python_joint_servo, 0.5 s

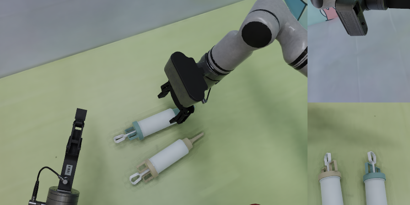R joints 38 100 -102 -77 68 83 -59, 343 -83 110, 1 47 -88, 100 -3 -1, 61. L joints 5 -93 141 86 152 -48 -76, 362 102 273, 78 -60 17, 27 9 -96, 62. Camera 172 42 894, 24 -12 -96, -44 -90 0
right.servo_j([0.672, 1.741, -1.789, -1.342, 1.193, 1.449, -1.023])
right.gripper.move(0.061)
left.servo_j([0.095, -1.628, 2.457, 1.494, 2.644, -0.838, -1.322])
left.gripper.move(0.062)

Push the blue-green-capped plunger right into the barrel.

finish()
